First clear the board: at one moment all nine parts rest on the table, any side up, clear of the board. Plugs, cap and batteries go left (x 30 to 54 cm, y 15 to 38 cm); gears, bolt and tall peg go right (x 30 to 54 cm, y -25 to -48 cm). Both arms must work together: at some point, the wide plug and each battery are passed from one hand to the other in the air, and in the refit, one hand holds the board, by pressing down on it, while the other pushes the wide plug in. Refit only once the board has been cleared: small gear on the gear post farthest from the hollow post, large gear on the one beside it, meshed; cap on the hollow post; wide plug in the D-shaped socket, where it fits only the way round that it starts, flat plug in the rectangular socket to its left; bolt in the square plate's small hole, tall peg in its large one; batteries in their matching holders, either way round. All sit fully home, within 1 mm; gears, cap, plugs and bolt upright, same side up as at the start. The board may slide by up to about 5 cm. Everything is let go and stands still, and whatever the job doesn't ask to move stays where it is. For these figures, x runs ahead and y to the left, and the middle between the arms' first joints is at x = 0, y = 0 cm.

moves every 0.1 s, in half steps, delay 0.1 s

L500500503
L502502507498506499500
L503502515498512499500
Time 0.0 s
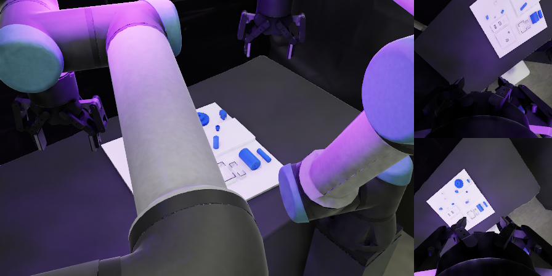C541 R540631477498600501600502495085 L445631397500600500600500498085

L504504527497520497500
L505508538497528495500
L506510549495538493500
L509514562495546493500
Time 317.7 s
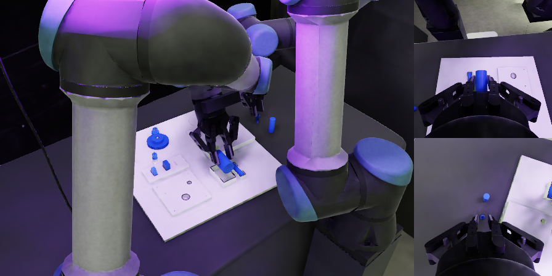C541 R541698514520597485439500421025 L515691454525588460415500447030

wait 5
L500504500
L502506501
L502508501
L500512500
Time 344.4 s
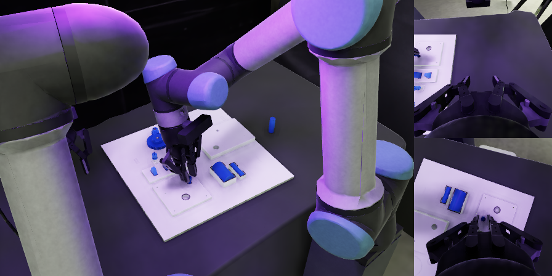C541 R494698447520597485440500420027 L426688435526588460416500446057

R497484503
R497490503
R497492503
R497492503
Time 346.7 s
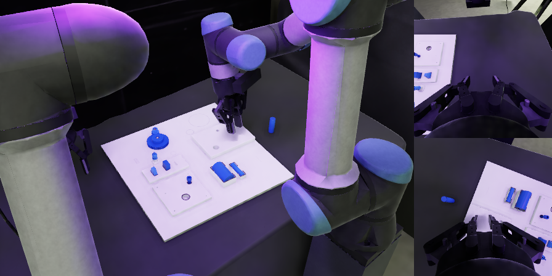C541 R530693493519597487442500418028 L426688435526588460416500446057

R651492581497498497500
R625494559
R590496538
R556498520
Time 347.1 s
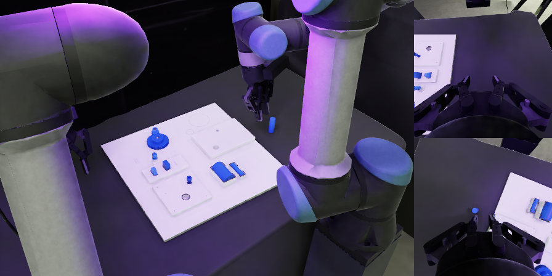C541 R546691503520597486443500418028 L426688435526588460416500446057

R531500510
R516502503
R506502499
hold
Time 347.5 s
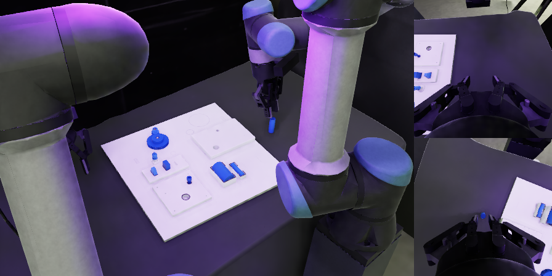C541 R551691504520597486443500418028 L426688435526588460416500446057

R497500497
R494500498
R494500498
R496500499
R496500499
hold
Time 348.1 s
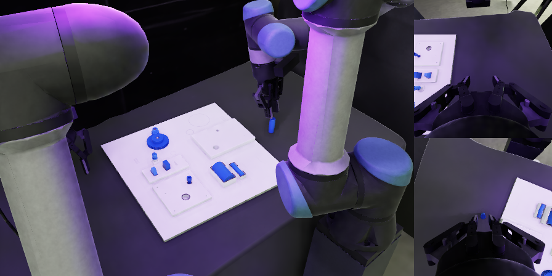C541 R550691504520597486443500418028 L426688435526588460416500446057

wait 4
R503524503
R506566499
R507586498
R508578496
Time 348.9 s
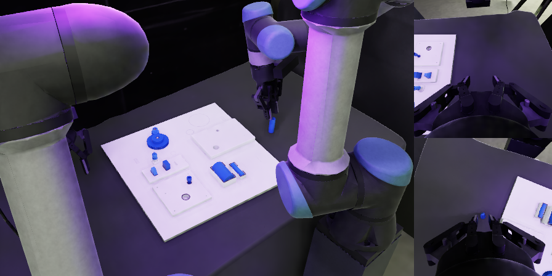C541 R550695504520597486443500418028 L426688435526588460416500446057

R505556497
R505534497
R504518498
R504510498
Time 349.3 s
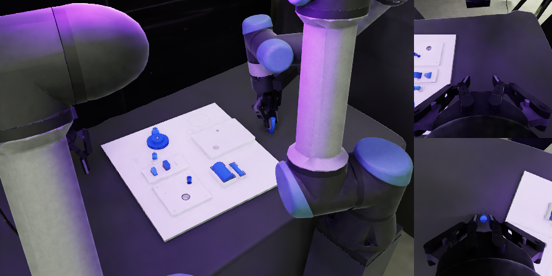C541 R551702504520597486443500418028 L426688435526588460416500446057

R503506497
R503504497
hold
hold
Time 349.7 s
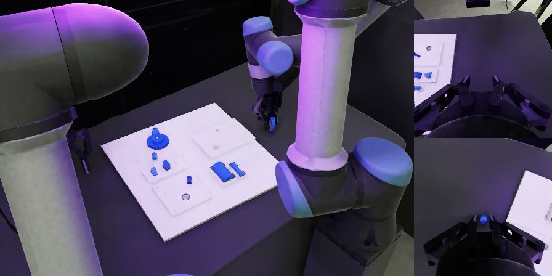C541 R551702504520597486443500418028 L426688435526588460416500446057

hold
hold
hold
R499498502500498500472
R499498502500498500472
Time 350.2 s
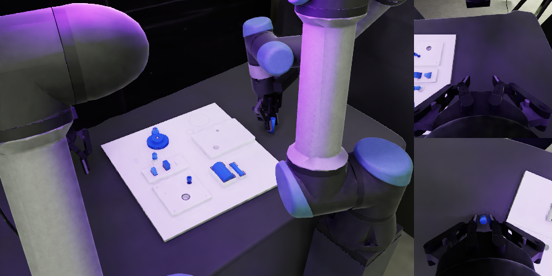C541 R551703503520597486443500418028 L426688435526588460416500446057

R499498502500498500472
hold
R499498502500500500484
R499498502500500500485
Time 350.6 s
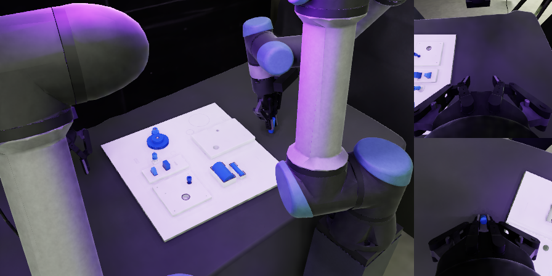C541 R551703503520597486444500417015 L426688435526588460416500446057

R499498502500500500485
R499498502500500500485
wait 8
R501492498
R501482498
R501474498
R500468500
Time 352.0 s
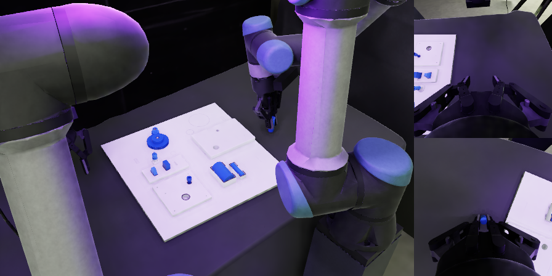C541 R551701503520597486444500417015 L426688435526588460416500446057

R500464500
R502462501
R502462501
R502462501
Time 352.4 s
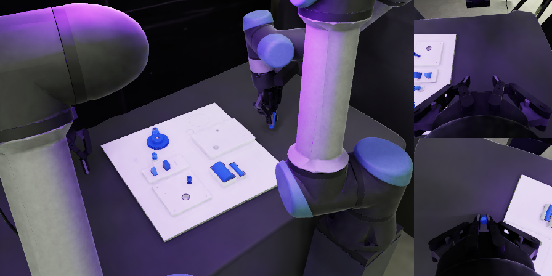C541 R551697503520597486444500417015 L426688435526588460416500446057

R502462501
R500460500
R500470500
R502480501
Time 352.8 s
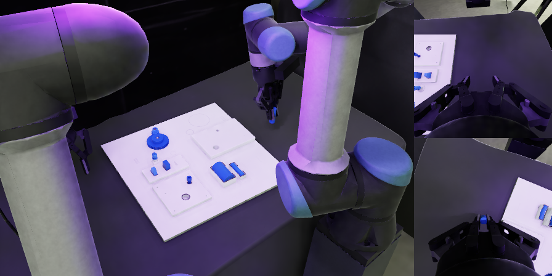C541 R551693503520597486444500417015 L426688435526588460416500446057

R502488501
R502494501
hold
hold
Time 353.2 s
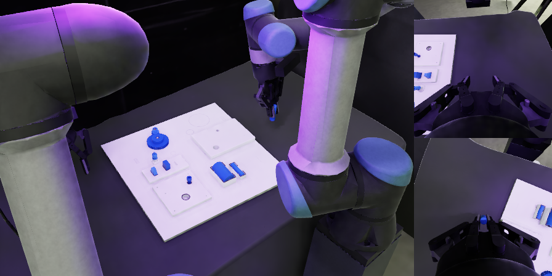C541 R551691503520597486444500417015 L426688435526588460416500446057

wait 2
R488500495
R457500480
R412500456502500501490
R359500423
R314500383503500503490
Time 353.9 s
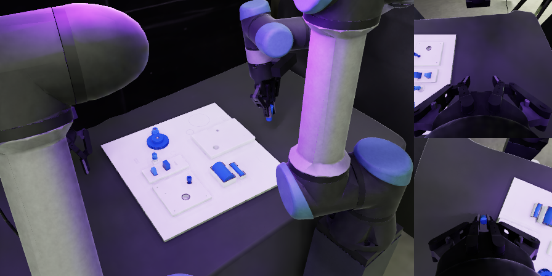C541 R545691501520597486444500417015 L426688435526588460416500446057

R283500339
R325502361
R320502328
R325500301
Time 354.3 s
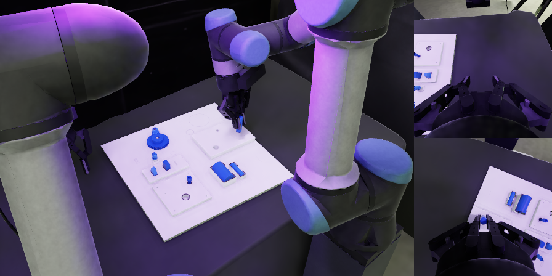C541 R521690484519597488444501417015 L426688435526588460416500446057

R363500336
R366500307497500500490
R379500294
R389500282496500499490
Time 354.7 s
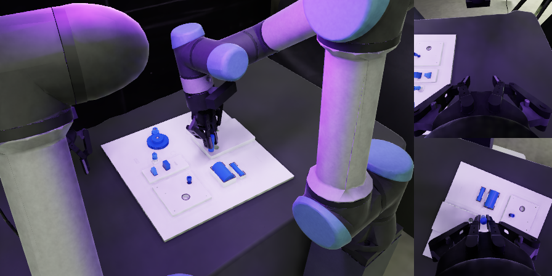C541 R504690463519597487444500417015 L426688435526588460416500446057

R409498293
R436500333495500496490
R460500384
R479502431
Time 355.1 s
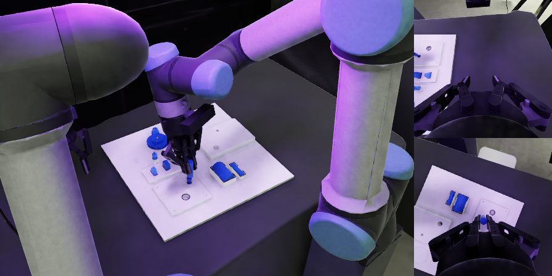C541 R493689440519597486444499417015 L426688435526588460416500446057

R491502461
R495504481
R499504489
R498504493
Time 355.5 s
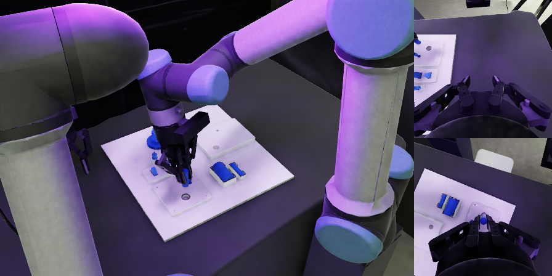C541 R492689436520597485444499417015 L426688435526588460416500446057

R499504494
hold
hold
hold
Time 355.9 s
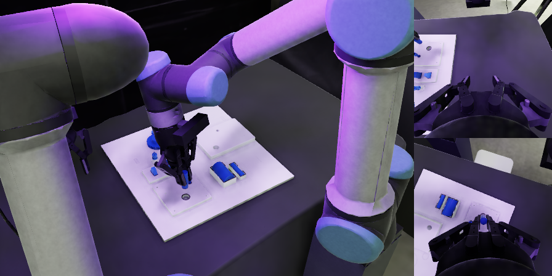C541 R492690435520597485444499417015 L426688435526588460416500446057

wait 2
R500504503
R502508501
R502512501
R503514503
R503518503
R503520503
R503520500
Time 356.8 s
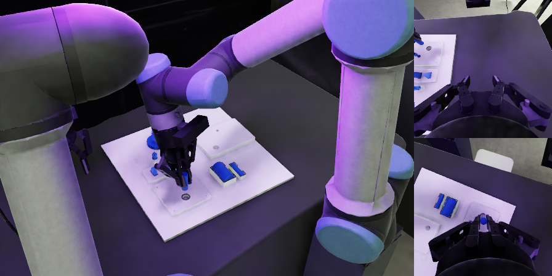C541 R492692435520597485444499417015 L426688435526588460416500446057

R503518500
R503516500
R503516500
R503516500
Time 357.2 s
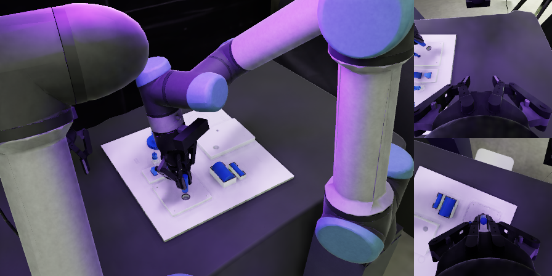C541 R492693435520597485444499417015 L426688435526588460416500446057

R503514500
R503514500
R503510500
R503510500
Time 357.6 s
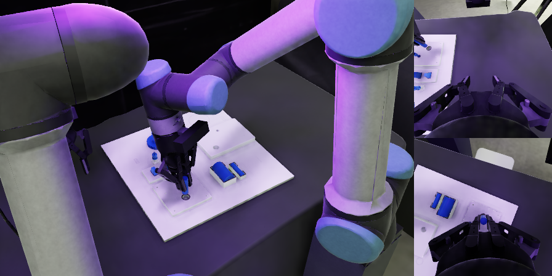C541 R492695435520597485444499417015 L426688435526588460416500446057

R503510500
R503510500
R503510500
R503510500
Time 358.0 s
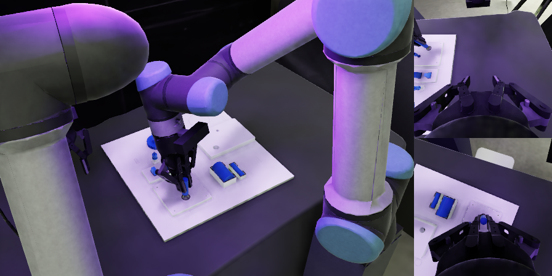C541 R492696435520597485444499417015 L426688435526588460416500446057

R503510500
R503510500
R503510500
R503510500
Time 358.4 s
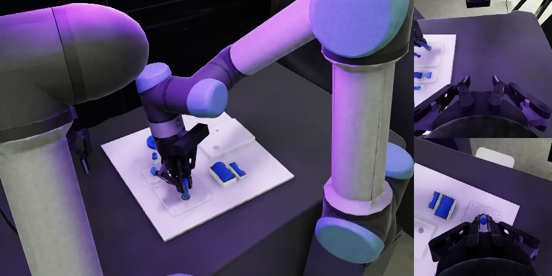C541 R492697435520597485444499417015 L426688435526588460416500446057

R503510500
R503510500
R502508501
R502506501
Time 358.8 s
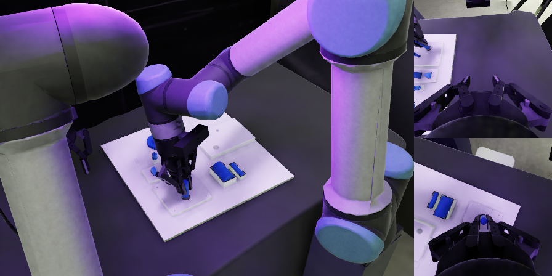C541 R492698435520597485444499417015 L426688435526588460416500446057

R503504500
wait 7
R499500502
R499502502
hold
R499504502
R499506502
R499506502
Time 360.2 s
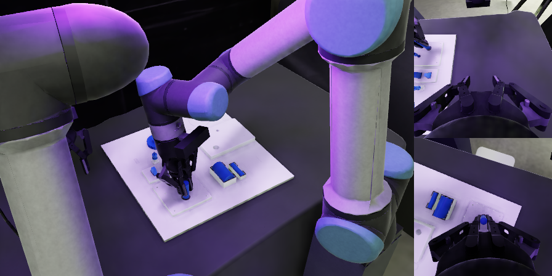C541 R492699435520597485444499417015 L426688435526588460416500446057

R500508500
R500508500
R500508500
R500506500
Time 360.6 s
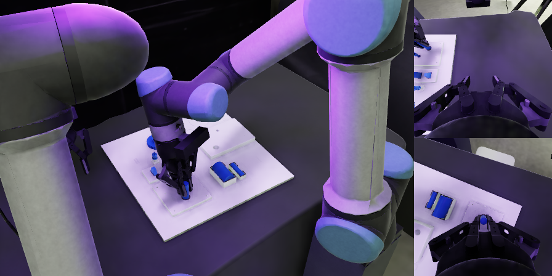C541 R492699435520597485444499417015 L426688435526588460416500446057

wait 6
R500502500
R500504500
R498504499
R500506500
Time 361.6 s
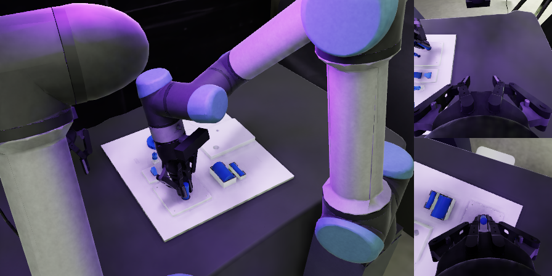C541 R492700435520597485444499417015 L426688435526588460416500446057

R500506500
R500506500
R500506500
R500506500
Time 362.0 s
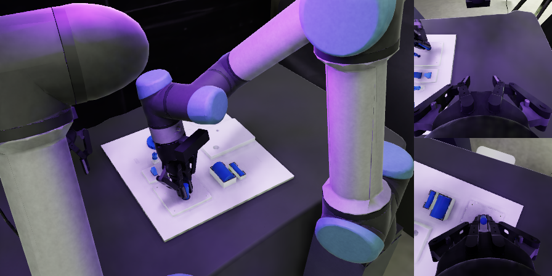C541 R492701435520597485444499417015 L426688435526588460416500446057

R500504500
R500504500
R500504500
R500504500
R500504500
R500504500
R500504500
R500504500
R500504500
R500504500
R500504500
R500504500
R500504500
R500502500
R500500500
R500500500500500500514
R500500500500500500510
R500500500500500500510
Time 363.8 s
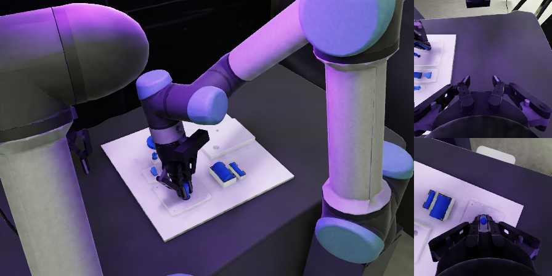C541 R492701435520597485444499417015 L426688435526588460416500446057

R500500500500500500510
R500500500500500500505
hold
hold
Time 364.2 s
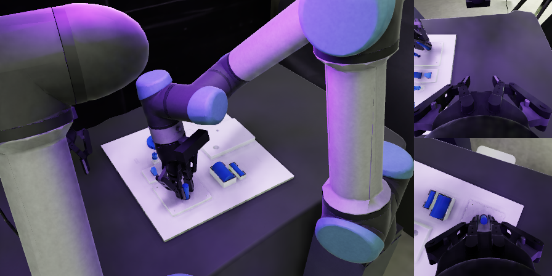C541 R492701435520597485444499417024 L426688435526588460416500446057

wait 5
R500492497
R501484498
R500476500500500500533
R500470500502500501533
R497466500502500501533
R496464502502500501533
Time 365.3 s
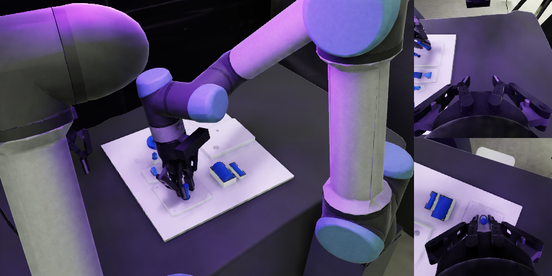C541 R492699435520597485444499417036 L426688435526588460416500446057

R496470502502500501521
R496478502502500501507
R496484502
R497490503
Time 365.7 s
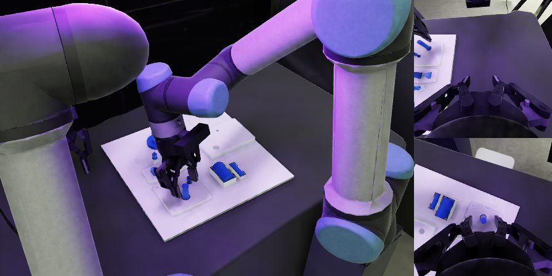C541 R492696435520597485443499418057 L426688435526588460416500446057

R497492503
R497494503
R497494503
R499496502
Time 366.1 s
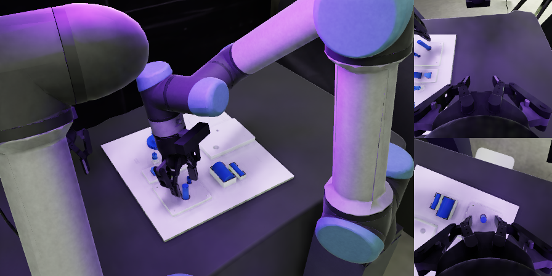C541 R492695435520597486443499418057 L426688435526588460416500446057

hold
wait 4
R502486523500500503500
R515448580504500508500
R538398648507500516500
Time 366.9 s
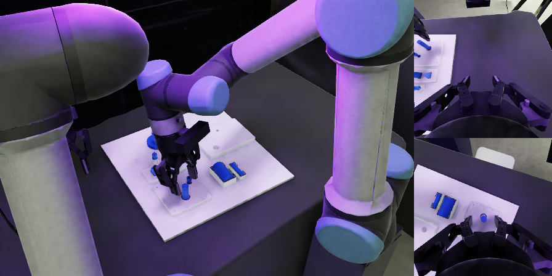C541 R492694437519597486444499417057 L426688435526588460416500446057

R570354705512500520500
R564374677512500517500
R582368677514500517500
R579390640514500511500
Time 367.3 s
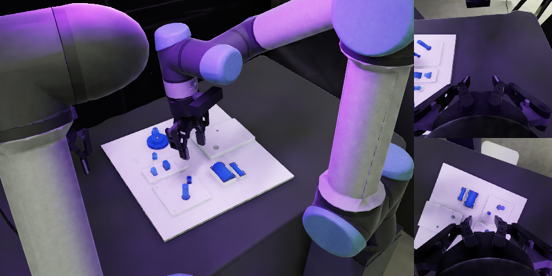C541 R499679458512599490444498417057 L426688435526588460416500446057

R561420599509502508500
R543448564506502505500
R525472533
R512486517
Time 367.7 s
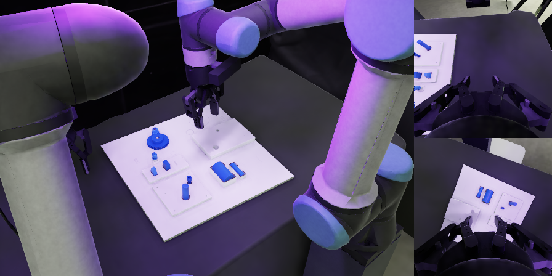C541 R505670470508599494444500417057 L426688435526588460416500446057

R506494508
R503496505
hold
hold
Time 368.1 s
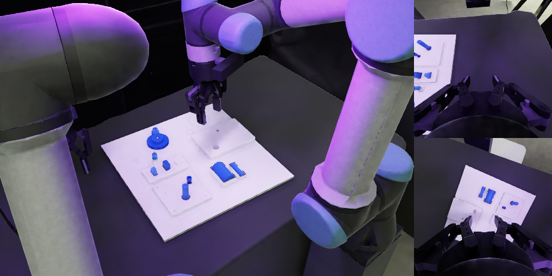C541 R506669471508600494443500418057 L426688435526588460416500446057

hold
hold
hold
hold
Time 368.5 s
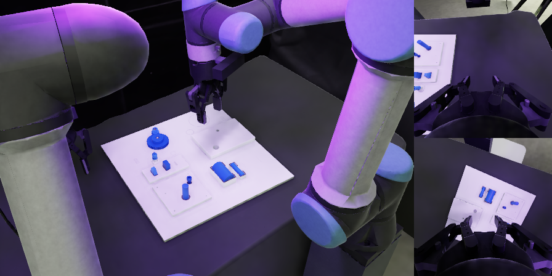C541 R506669471508600494443500418057 L426688435526588460416500446057

hold
hold
hold
hold
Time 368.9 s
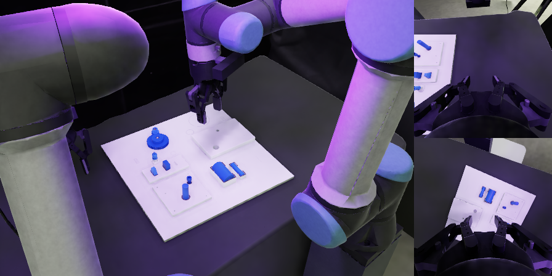C541 R506669471508600494443500418057 L426688435526588460416500446057

hold
hold
hold
hold
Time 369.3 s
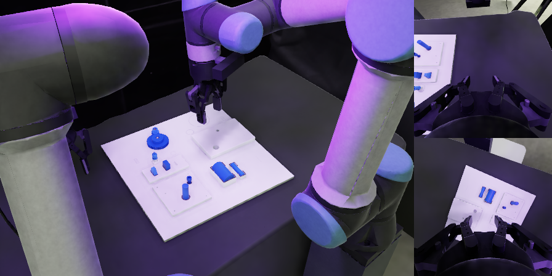C541 R506669471508600494443500418057 L426688435526588460416500446057

done
